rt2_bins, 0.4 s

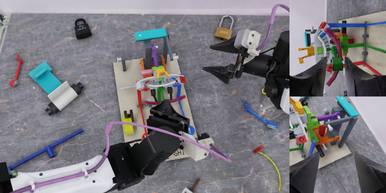R 429 -165 211, 37 92 -11, 91 -33 24, 60. L 291 -48 178, 78 -49 -39, -48 -6 -87, 29. Camera 5 6 868, 42 1 -91, 0 -100 -1

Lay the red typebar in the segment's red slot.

0 128 128 128 128 128 128 81 128 128 127 128 129 128 169
